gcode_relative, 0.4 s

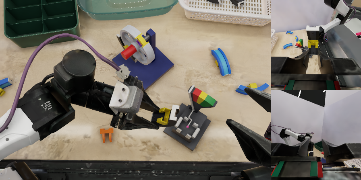R 106 -157 461, 41 73 55, 85 -53 7, 54. L 140 -38 268, -23 -96 -17, -97 24 1, 30. Camera -2 -2 848, 33 1 -94, 1 -100 -1

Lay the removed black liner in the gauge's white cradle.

T1 G91 G1 X1.1 Y-0.8 Z0.5 A-0.3 B-0.1 C-0.3 S54.1
T2 G91 G1 X6.9 Y-8.5 Z-20.9 A13.7 B-6.0 C-4.0 S16.4
